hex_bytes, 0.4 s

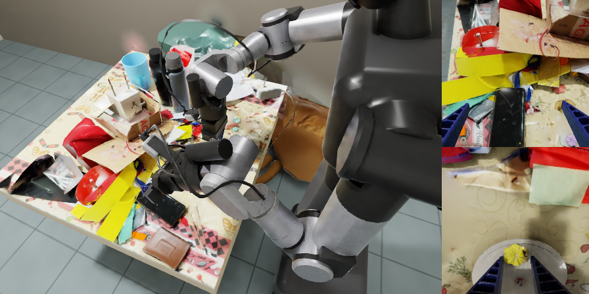R -16 714 574, 0 100 0, 44 0 90, 31. L -176 568 360, -70 59 40, 50 0 87, 103. Camera 746, 0 79 62, 100 1 0

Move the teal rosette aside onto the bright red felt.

7F299475E8037F3492B2D800800800800800800019
